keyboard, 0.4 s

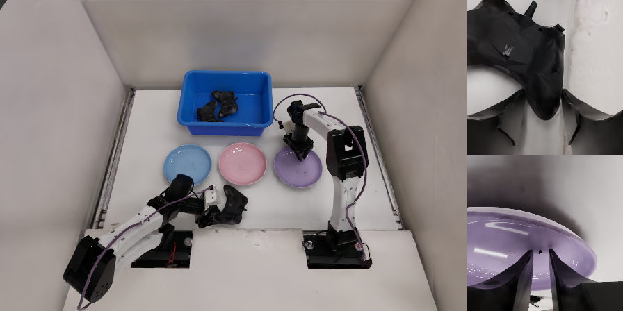R 272 946 524, 2 100 -5, 86 1 52, 18. L -68 930 267, 88 48 -2, 10 -21 -97, 45. Camera 967, -1 87 49, 100 1 0

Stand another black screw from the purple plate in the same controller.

R> r1 x5 L> x3
